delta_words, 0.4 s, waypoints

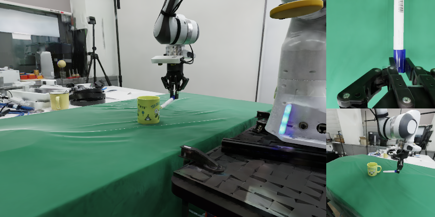R 52 162 1012, -1 100 -5, -85 1 53, 18. Camera 236, 0 21 98, 100 -1 0

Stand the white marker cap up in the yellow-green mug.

R right 5 up 25 near 8 tipaway 2 tipright 1 close 18
